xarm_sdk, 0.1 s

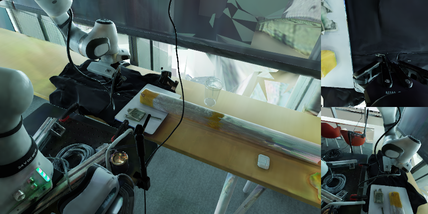R 553 79 40, 0 0 -100, -3 100 0, 7. Camera -152 -544 745, 66 34 -67, 47 -89 0
arm.set_servo_cartesian([552.9, 78.9, 40.1, -179.7, 0.1, -178.1])
arm.set_gripper_position(66)

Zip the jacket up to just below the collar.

arm.set_servo_cartesian([548.9, 127.1, 40.3, -179.7, -0.1, -178.8])
arm.set_gripper_position(3)
